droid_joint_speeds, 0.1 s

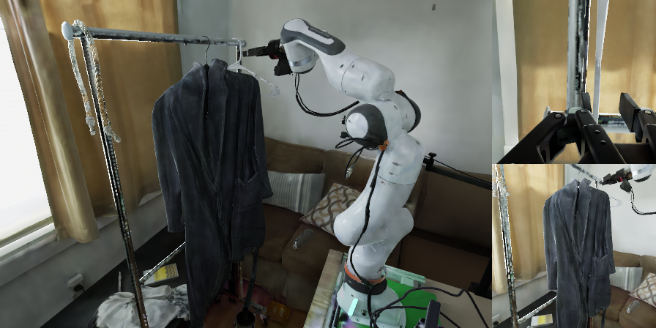R joints -46 -10 12 -89 62 145 -59, 599 -293 1139, 99 -7 -13, 7 100 -1, 31. Camera 15 817 1145, 44 -82 -38, -88 -47 0

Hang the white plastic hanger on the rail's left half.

[0.02, 0.10, 0.05, 0.08, -0.06, 0.06, 0.04, 0.63]
